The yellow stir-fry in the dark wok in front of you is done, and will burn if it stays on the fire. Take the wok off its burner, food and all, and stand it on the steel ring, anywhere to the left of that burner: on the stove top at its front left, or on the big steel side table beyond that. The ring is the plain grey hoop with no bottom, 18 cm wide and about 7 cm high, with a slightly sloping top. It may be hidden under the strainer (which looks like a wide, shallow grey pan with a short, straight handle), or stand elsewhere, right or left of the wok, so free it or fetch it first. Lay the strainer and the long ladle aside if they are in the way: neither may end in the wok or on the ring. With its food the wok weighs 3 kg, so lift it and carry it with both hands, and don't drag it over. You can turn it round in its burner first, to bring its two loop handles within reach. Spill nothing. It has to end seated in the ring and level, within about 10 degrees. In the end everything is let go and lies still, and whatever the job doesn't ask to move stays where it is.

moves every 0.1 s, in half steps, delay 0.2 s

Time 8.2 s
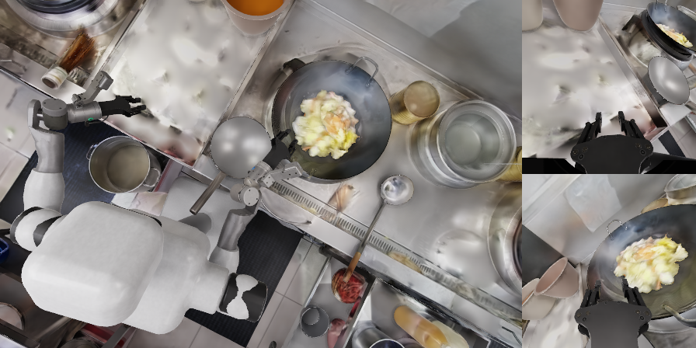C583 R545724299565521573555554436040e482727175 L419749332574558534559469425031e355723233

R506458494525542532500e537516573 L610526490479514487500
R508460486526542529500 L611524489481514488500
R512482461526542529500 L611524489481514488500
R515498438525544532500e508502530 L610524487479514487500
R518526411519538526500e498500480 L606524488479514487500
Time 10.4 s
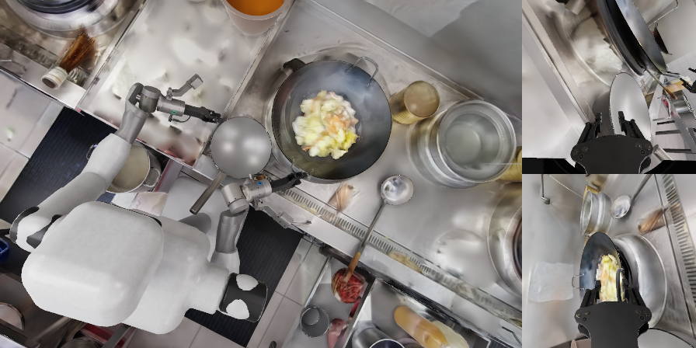C583 R555734264588540525474586457040e487728171 L486768324590542490526429434031e390727263

R513522518 L543518494
R513518518 L536514495
R509508511499502498460 L521508497500500500468
R504502502499502498460 L509500499502500499468
R500500500500500500473 L501500502502500499481
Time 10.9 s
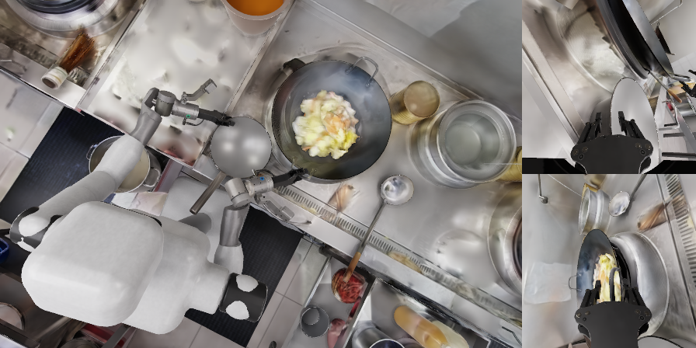C583 R558740268589538525474587457033e490729174 L497772323590542490526429434025e397726263

R500500500500500500492 Le491496508
R500500500500500500492 Le491496508
R500500500500500500492 L498504501
hold
hold
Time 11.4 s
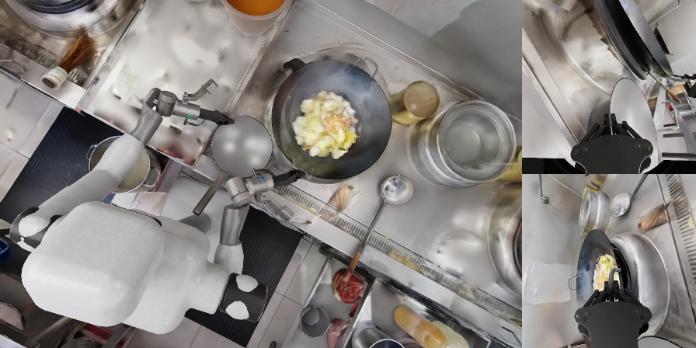C583 R558740268589538524475587457009e490729175 L498772323591541490525430434003e397726264

hold
L493482504
L486462508
L477436516
L474412519500498496497
